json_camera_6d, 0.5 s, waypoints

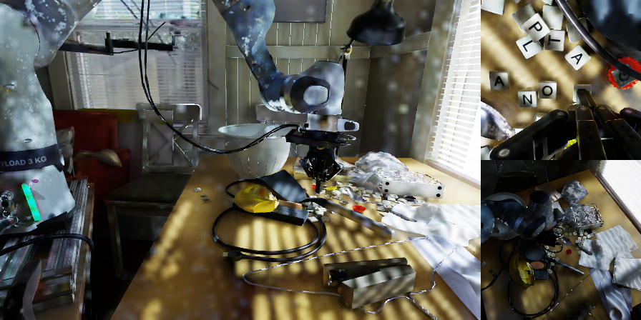R 228 82 833, 1 96 27, -76 -17 62, 2. Camera 315, 1 -96 -27
{"arm": {"position": [0.228, 0.082, 0.833], "rotation": [-0.644, 0.212, -0.735, -0.765, -0.167, 0.622], "gripper": 0.002}}

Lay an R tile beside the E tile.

{"arm": {"position": [0.223, 0.077, 0.829], "rotation": [-0.642, 0.202, -0.739, -0.767, -0.178, 0.617], "gripper": 0.026}}
